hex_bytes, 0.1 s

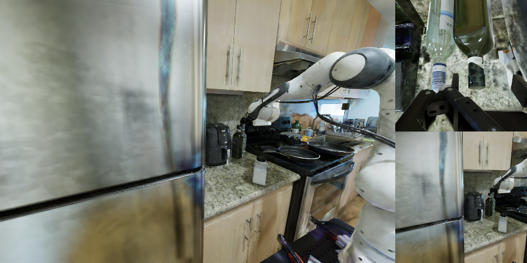R 388 165 1007, -20 68 71, -96 -1 -27, 66. Camera 484, 0 21 98, 100 0 0

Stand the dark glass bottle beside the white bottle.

7E58088187F97F08032DA
